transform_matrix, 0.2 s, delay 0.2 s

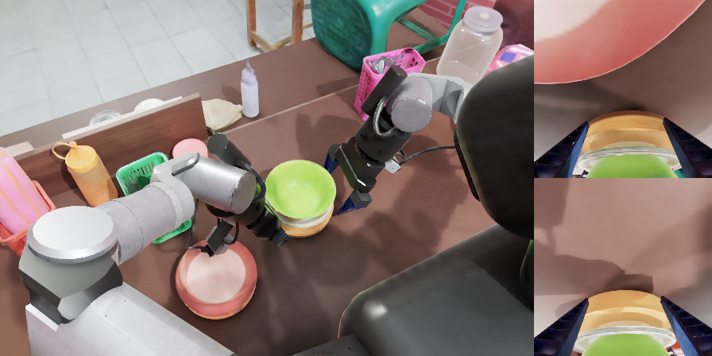R 402 -107 24, 6 37 -93, -99 16 0, 93. L 400 47 25, 7 -37 -93, 98 18 0, 93. Camera 25 242 783, 52 -26 -81, -44 -90 0
right matrix: -0.154 -0.986 0.057 0.402 -0.915 0.164 0.370 -0.107 -0.374 0.005 -0.927 0.024; gripper: 0.093
left matrix: -0.171 0.983 0.069 0.400 0.910 0.184 -0.371 0.047 -0.378 0.000 -0.926 0.025; gripper: 0.093

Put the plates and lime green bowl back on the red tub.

right matrix: -0.153 -0.986 0.058 0.399 -0.915 0.164 0.369 -0.122 -0.374 0.003 -0.927 0.042; gripper: 0.100
left matrix: -0.170 0.983 0.069 0.398 0.910 0.184 -0.372 0.063 -0.378 0.000 -0.926 0.042; gripper: 0.100
